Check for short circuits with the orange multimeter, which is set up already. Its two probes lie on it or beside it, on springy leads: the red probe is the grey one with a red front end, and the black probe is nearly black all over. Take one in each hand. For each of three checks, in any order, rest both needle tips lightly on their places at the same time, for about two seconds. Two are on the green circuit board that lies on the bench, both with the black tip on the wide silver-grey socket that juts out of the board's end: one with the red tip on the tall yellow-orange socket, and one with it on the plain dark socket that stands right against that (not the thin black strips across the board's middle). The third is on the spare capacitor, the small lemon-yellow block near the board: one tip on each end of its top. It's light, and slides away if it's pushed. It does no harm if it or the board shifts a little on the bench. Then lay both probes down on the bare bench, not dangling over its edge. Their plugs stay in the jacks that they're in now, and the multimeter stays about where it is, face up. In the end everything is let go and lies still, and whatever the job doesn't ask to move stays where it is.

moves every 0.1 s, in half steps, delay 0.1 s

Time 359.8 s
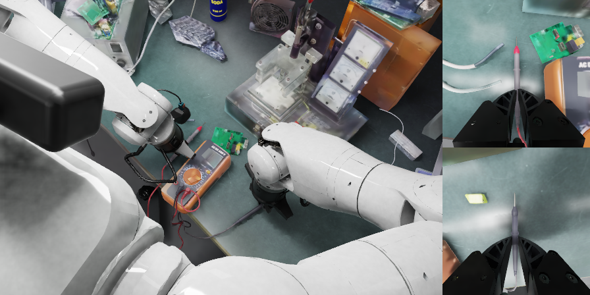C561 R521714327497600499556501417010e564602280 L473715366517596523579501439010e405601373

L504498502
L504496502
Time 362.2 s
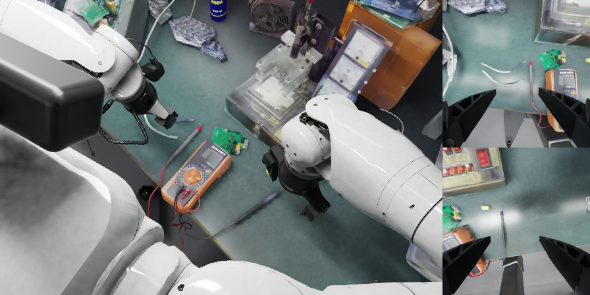C561 R531685322497600499556501417089e571592260 L461686373517595524580501439089e380586368

L496502498
L496502498
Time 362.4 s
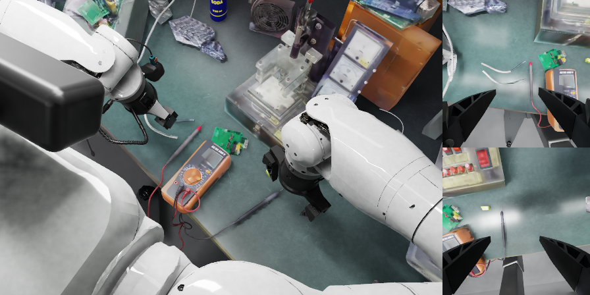C561 R532685322497600499556501417089e571592259 L461686373517596524580501439089e380586368

hold
hold
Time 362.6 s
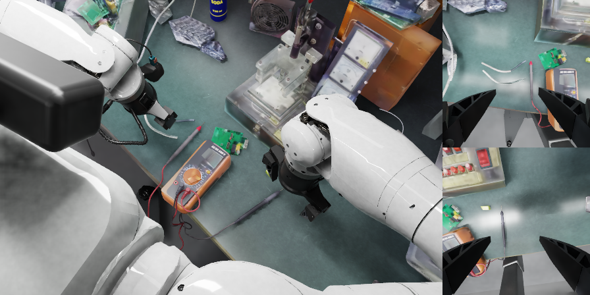C561 R531685322497600499556501417089e571592259 L461686373517596524579501439089e380586368

hold
hold
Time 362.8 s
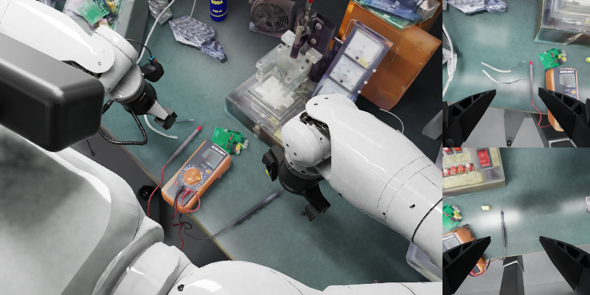C561 R531685322497600499557501418089e571592259 L461686373517596524579501439089e380586368

hold
hold
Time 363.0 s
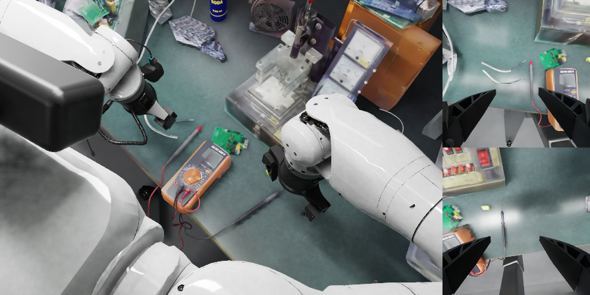C561 R531685322497600499557501418089e571592259 L461686373517596524579501439089e380586368

hold
hold
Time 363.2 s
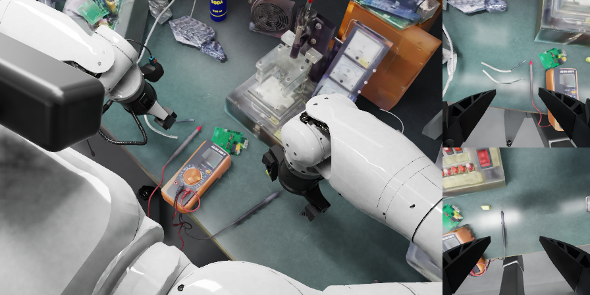C561 R531685322497600499557501418089e571592259 L461686373517596524579501439089e380586368

hold
hold
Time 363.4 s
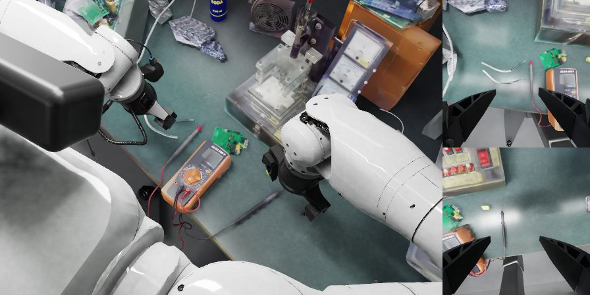C561 R531685322497600499557501418089e571592259 L461686373517596524579501439089e380586368

hold
hold
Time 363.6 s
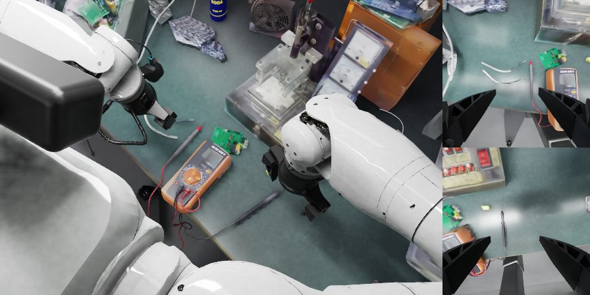C561 R531685322497600499557501418089e571592259 L461686373517596524579501439089e380586368

done
